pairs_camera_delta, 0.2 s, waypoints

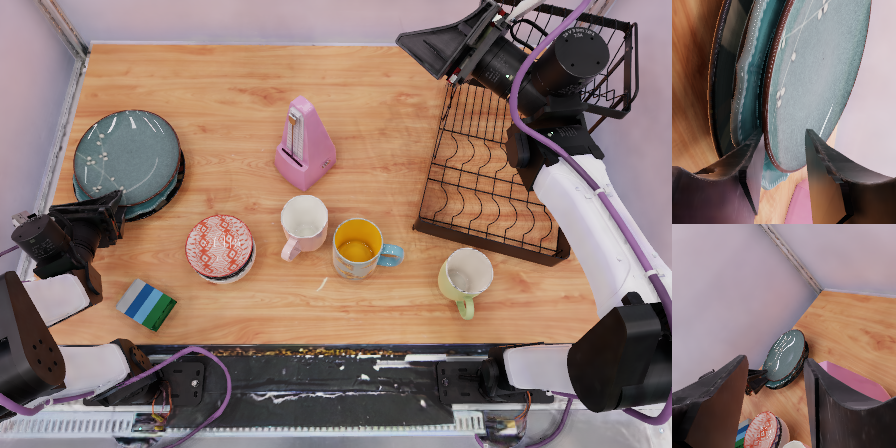R 103 -244 574, -76 -65 11, 41 -34 85, 40. L -421 -43 833, -17 -64 75, 6 -76 -64, 29. Camera 819, 2 -37 -93

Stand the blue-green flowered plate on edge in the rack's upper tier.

R: grip=+1 | L: position x=-4 y=+4 z=+5 rotation rx=-1.3 ry=-0.2 rz=-2.0 grip=+1
